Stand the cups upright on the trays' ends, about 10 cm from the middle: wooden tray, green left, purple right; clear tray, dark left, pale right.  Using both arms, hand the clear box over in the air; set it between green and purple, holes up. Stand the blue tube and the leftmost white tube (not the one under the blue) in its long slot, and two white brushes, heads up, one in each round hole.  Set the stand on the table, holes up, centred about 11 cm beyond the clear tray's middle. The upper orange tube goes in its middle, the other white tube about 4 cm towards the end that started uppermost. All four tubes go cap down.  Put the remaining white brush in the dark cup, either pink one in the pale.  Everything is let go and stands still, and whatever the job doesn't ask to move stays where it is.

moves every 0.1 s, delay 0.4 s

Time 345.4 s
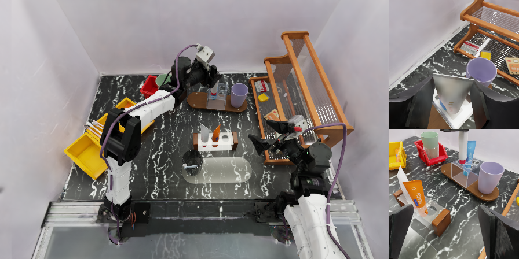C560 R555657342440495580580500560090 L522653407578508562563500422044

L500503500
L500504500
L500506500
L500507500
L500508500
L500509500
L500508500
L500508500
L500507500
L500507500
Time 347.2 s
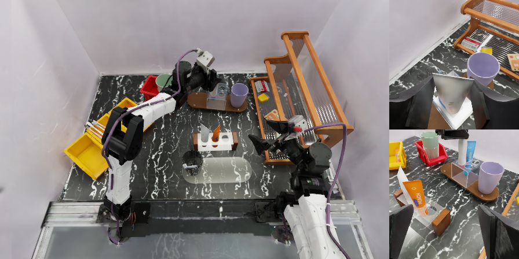C560 R555657342440495580580500560090 L522659407578509562563500422044

hold
hold
hold
hold
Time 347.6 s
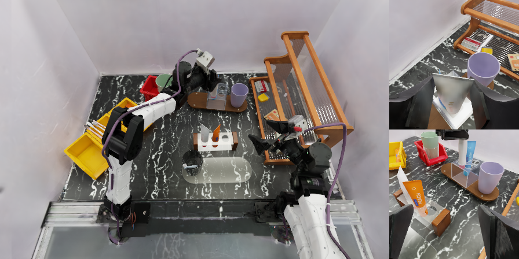C560 R555657342440495580580500560090 L522659407578508562563500422044

hold
hold
hold
L498502501499499500490
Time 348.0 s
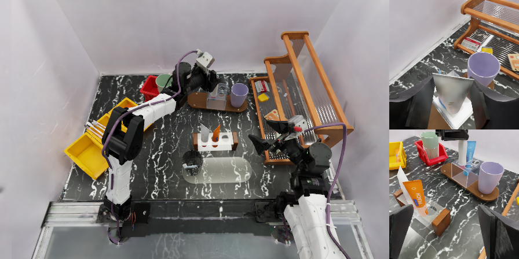C560 R555657342440495580580500560090 L522659407578508563563500422044

L498503502498497498490
L497504502498496497490
L496504503498495496490
L496503503498495496490
L497501504498495495490
L497500504498495495490
L497501504498495495490
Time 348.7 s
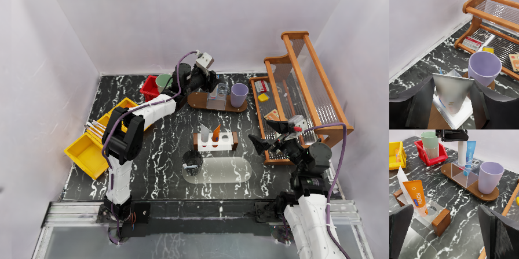C560 R555657342440495580580500560090 L521661408576508564565499424044

L497502503498496495490
L498503503498496496490
L499503503499497497490
L500503502500498498490
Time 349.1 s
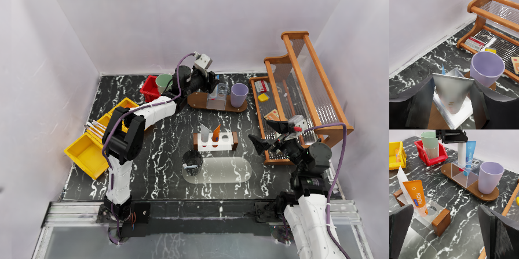C560 R555657342440495580580500560090 L520662408573507568568495427044

L500504501
L500504501
L500504501
L500505501
